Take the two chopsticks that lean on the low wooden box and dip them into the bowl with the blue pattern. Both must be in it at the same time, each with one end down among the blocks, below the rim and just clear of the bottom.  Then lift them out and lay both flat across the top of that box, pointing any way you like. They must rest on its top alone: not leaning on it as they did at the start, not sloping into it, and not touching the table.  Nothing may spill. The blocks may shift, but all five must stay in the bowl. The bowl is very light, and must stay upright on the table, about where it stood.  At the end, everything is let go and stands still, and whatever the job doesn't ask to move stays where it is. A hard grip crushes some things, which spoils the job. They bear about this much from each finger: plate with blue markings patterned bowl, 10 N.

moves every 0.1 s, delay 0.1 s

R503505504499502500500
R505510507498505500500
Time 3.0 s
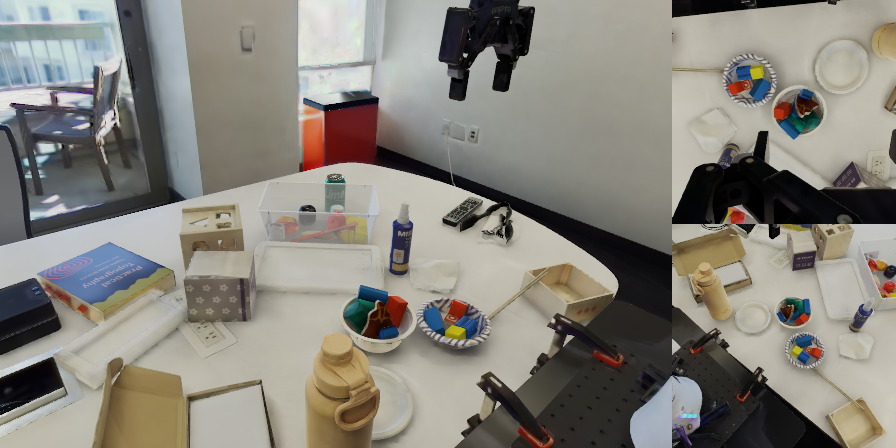C527 R547531396502600500421501439087e625451305

R512524518495511500495
R517536528493517501495
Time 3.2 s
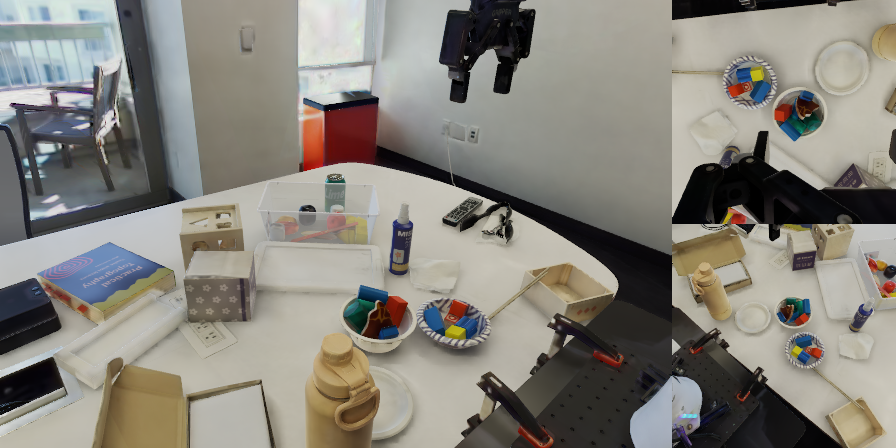C527 R547532396502600499420501440087e624451306

R522547537490522501492
R523553540489524501500
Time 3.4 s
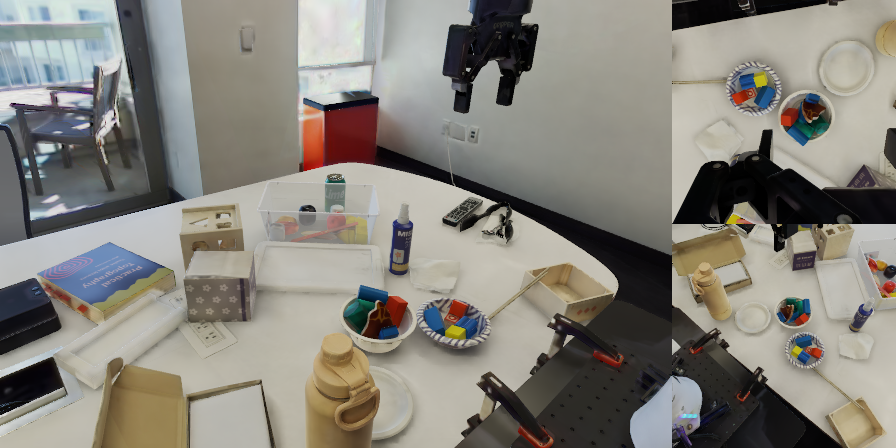C527 R551537400502600496415499447082e622450308

R522555542488525501492
R521555542488526501500
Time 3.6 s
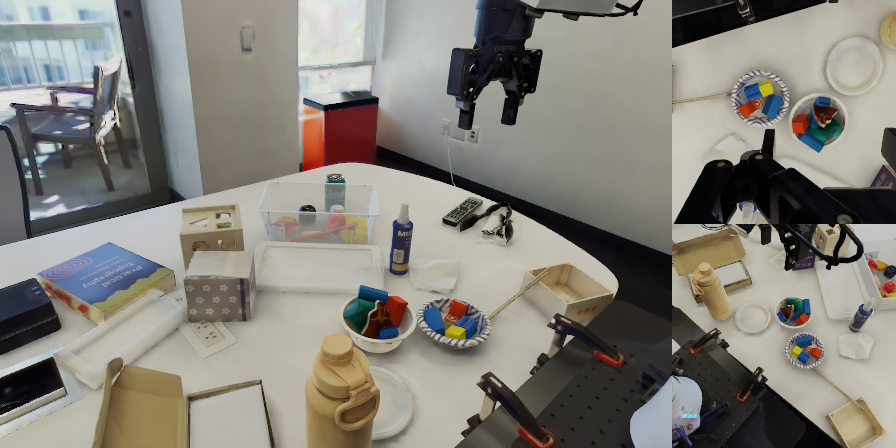C527 R556547406500599489409495460078e617448315

R521554543488526501492
R520552545488526501500
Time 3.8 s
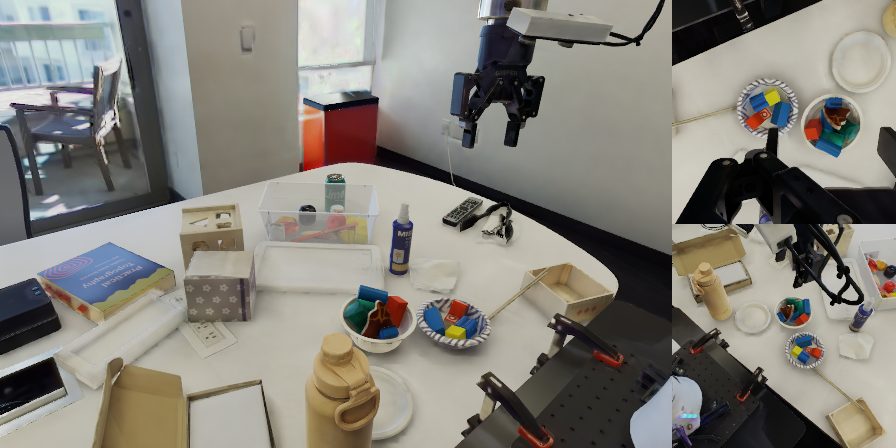C527 R559554410498599484405493469074e614447320

R520551546488526500493
R520551548488526500500
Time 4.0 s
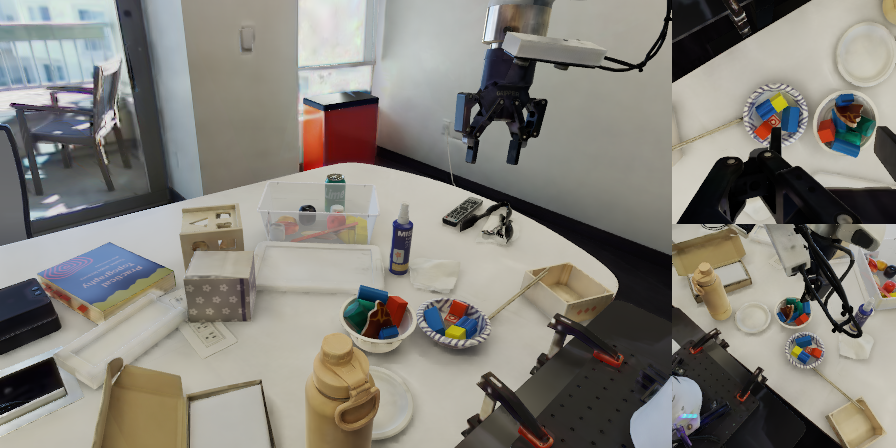C527 R563561415495598479402491481070e609446328

R520552549488526500493
R521553550488526500500
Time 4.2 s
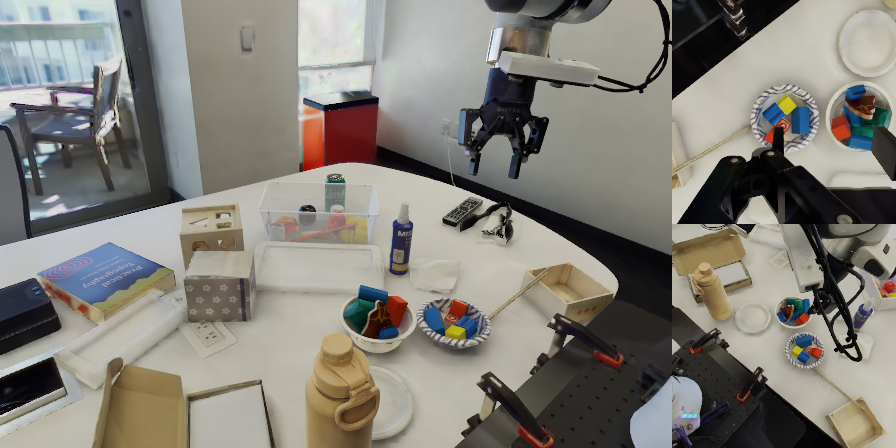C527 R567569420492596474401490494066e605447337

R521554550488526499493
R522554550488526499500
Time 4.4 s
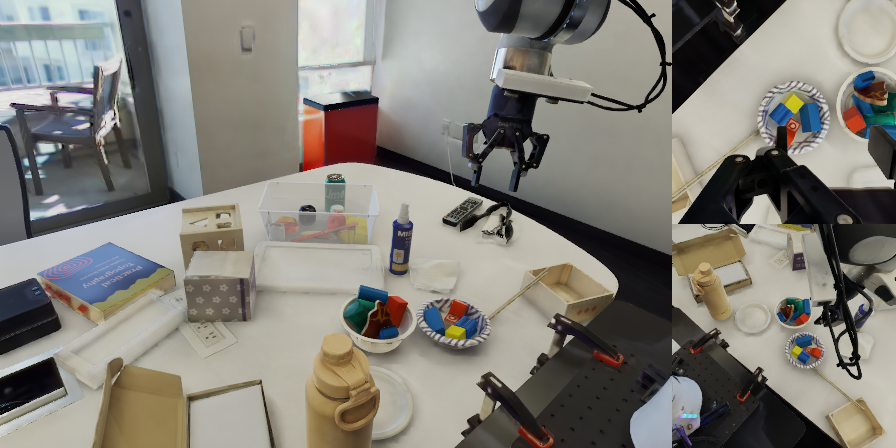C527 R570577426487594469401489508062e601449347

R522555551488526499493
R522555551488526500495
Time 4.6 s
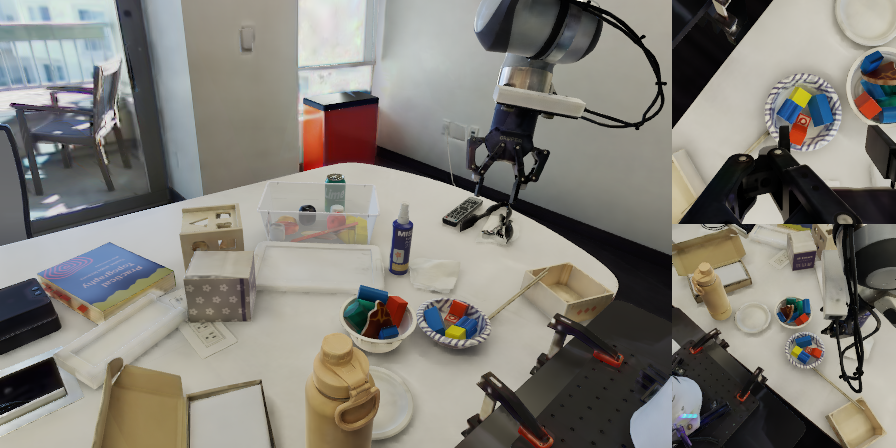C527 R574584432483593466403490521059e597452357

R522554550488525500492
R522554548487525500500
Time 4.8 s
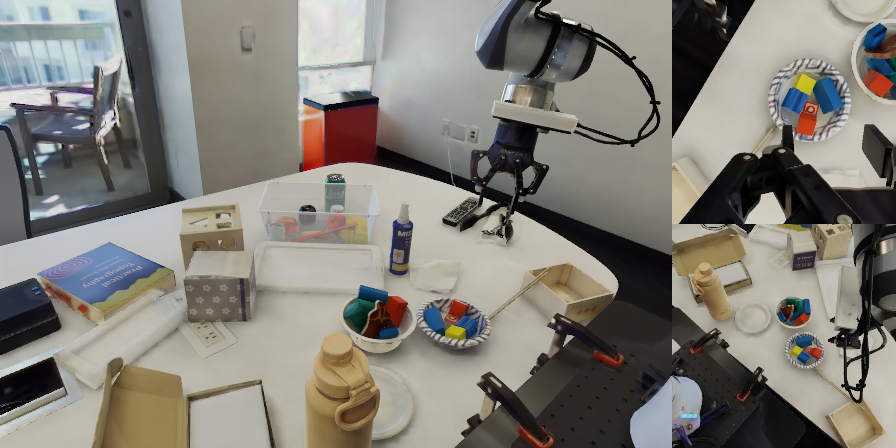C527 R578593438479591464406491534054e594458367

R522553548487525500493
R522553548486525501500
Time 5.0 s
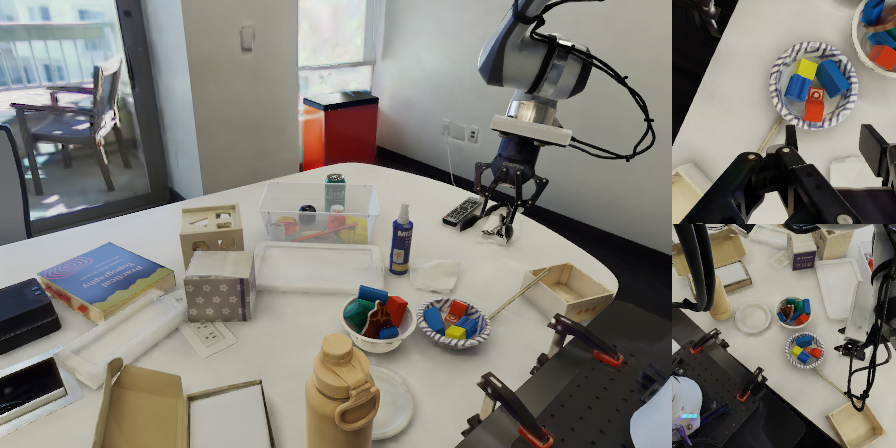C527 R583603445473588462413494549050e593466379

R524550546487525500493
R526547543487525500500
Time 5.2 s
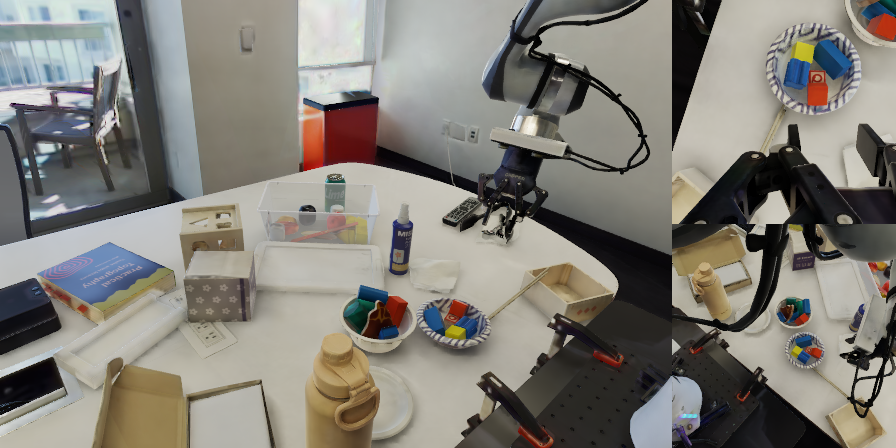C527 R587610451468586460420498559046e594474387

R532537533488525498492
R538528523490524496500
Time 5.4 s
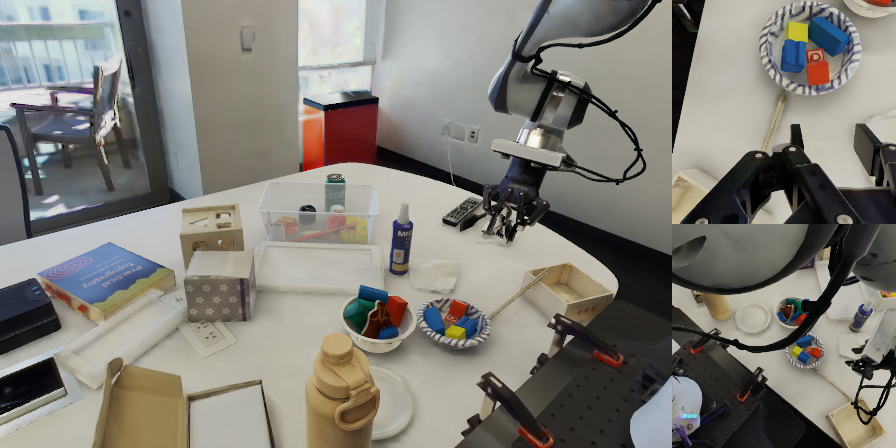C527 R592618455464584460428502569042e596481393

R546514510491523493493
R551502500492523490500
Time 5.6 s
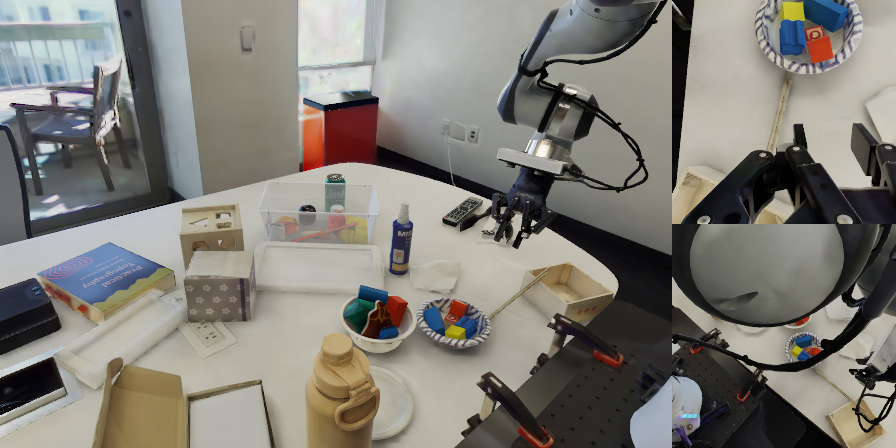C527 R597621456463584460434506575038e598485396

R543500495494519491500
R533503494495516493500
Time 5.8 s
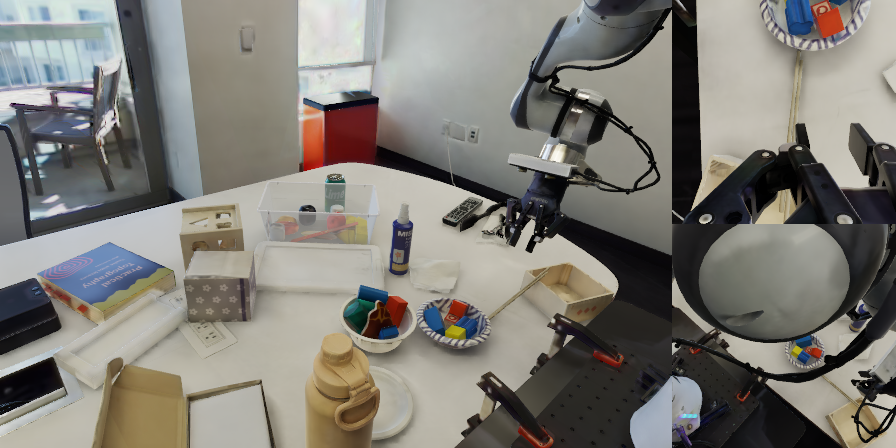C527 R608623456464585462445514582035e600487397

R519511493496511496500
R510519495498508497500
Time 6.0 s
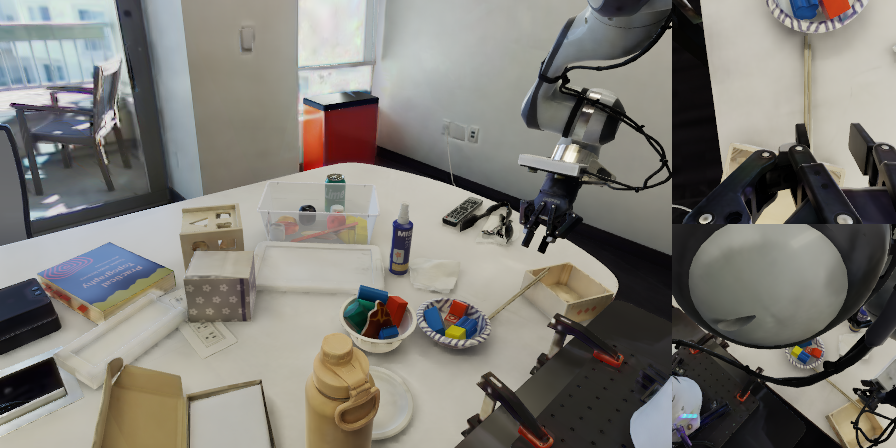C527 R611623455464585462448516584035e601487397

R504520498499506498500
R501518501500504499500
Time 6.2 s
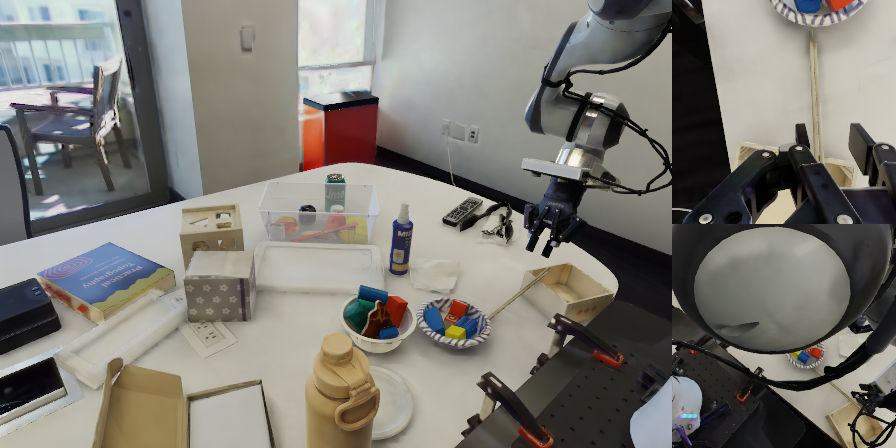C527 R613625454464585462451518585035e601488397

R500511502500503500500
R499505505
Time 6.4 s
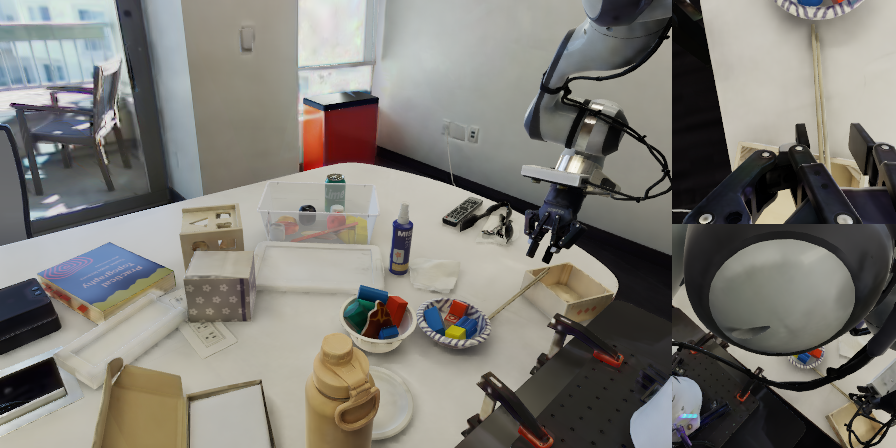C527 R613628453464585461452519586035e601489398

R498501506
R498500507
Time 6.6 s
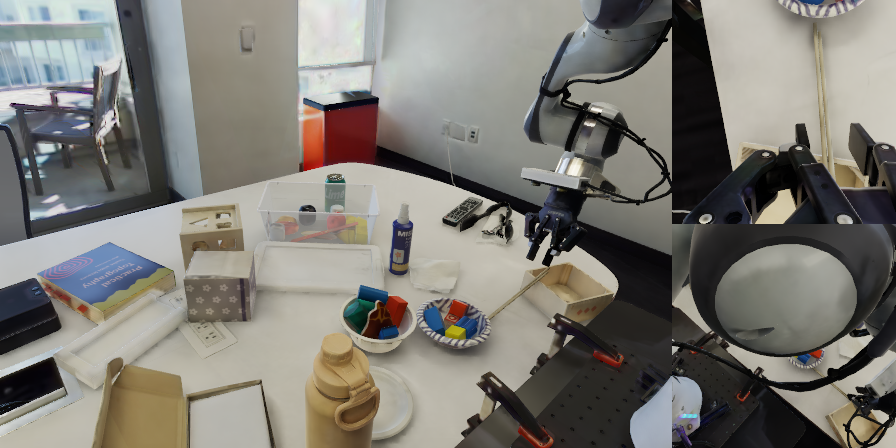C527 R613629453464585461452519586035e601490399

R498500507
R498500507
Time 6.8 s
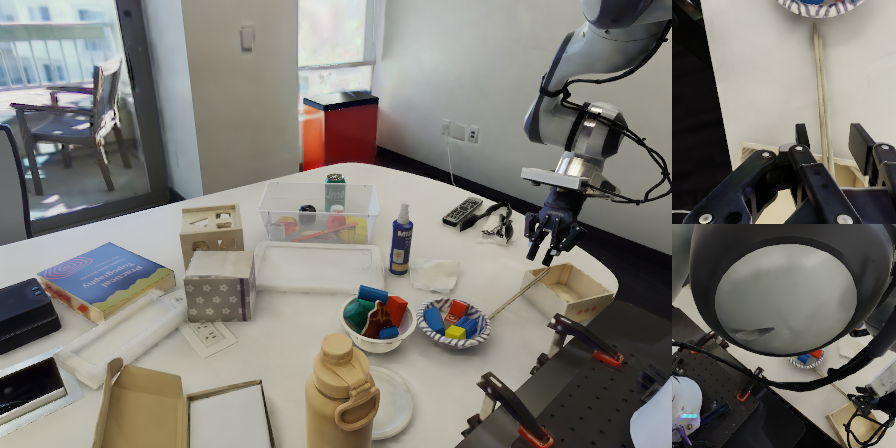C527 R613629453464585461452519586035e601490399

R499500506
R499500505
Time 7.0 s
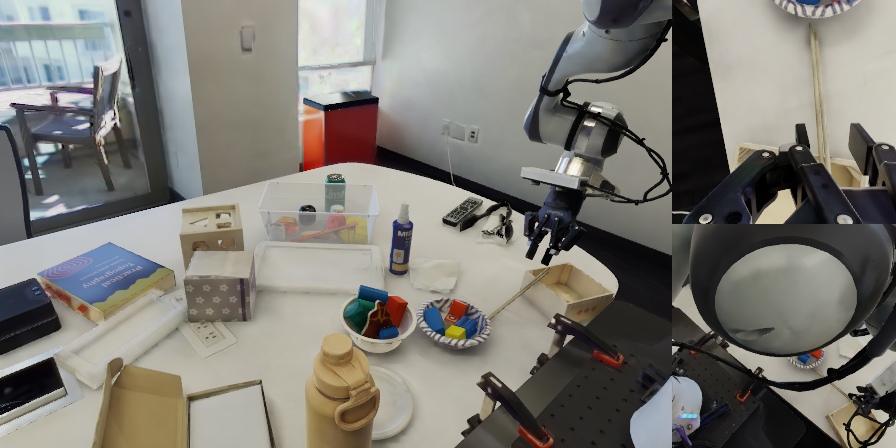C527 R613629454464585462453518586035e601490399

R500501503
hold
